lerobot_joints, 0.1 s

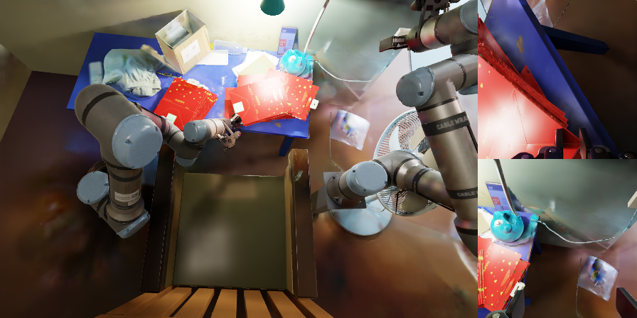R joints -71 -52 -112 -77 82 15, 371 -532 432, 49 1 -87, 2 -100 0, 88. L joints -133 -119 -134 25 84 93, 303 -38 44, 41 -54 -73, -50 54 -68, 19. Camera -204 -20 1108, 31 -1 -95, -3 -100 0
{"right_j1.pos": -71.0, "right_j2.pos": -52.4, "right_j3.pos": -112.0, "right_j4.pos": -77.5, "right_j5.pos": 81.5, "right_j6.pos": 15.3, "right_grip.pos": 100, "left_j1.pos": -133.4, "left_j2.pos": -119.1, "left_j3.pos": -134.1, "left_j4.pos": 25.4, "left_j5.pos": 83.8, "left_j6.pos": 92.6, "left_grip.pos": 22}

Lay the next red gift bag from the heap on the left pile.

{"right_j1.pos": -71.0, "right_j2.pos": -52.4, "right_j3.pos": -112.0, "right_j4.pos": -77.5, "right_j5.pos": 81.5, "right_j6.pos": 15.3, "right_grip.pos": 100, "left_j1.pos": -133.1, "left_j2.pos": -114.1, "left_j3.pos": -137.0, "left_j4.pos": 33.8, "left_j5.pos": 83.2, "left_j6.pos": 91.5, "left_grip.pos": 0}
